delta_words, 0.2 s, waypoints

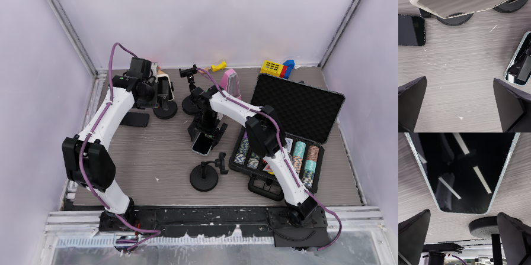R -13 928 483, -10 99 -12, 89 3 -45, 86. L -192 767 557, 12 85 51, 99 -8 -9, 86. Camera 965, -3 87 50, 100 3 0

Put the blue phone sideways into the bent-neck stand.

R left 3 down 22 near 1 tipnear 1 ccw 1 tipright 1 open 1 L right 0 tipaway 0 open 1
